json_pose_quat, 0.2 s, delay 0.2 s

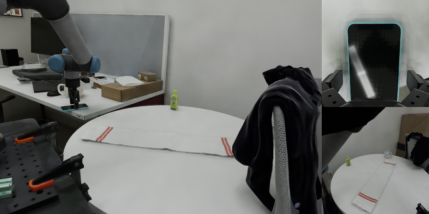R 782 -13 16, 0 1 -100, -87 -49 0, 85. Camera -388 -354 423, 94 -11 -33, -10 -99 6
{"arm": {"position": [0.782, -0.013, 0.016], "rotation": [0.001, -0.864, 0.504, 0.004], "gripper": 0.085}}

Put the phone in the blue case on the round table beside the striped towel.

{"arm": {"position": [0.783, -0.014, 0.010], "rotation": [0.001, -0.863, 0.505, 0.004], "gripper": 0.045}}
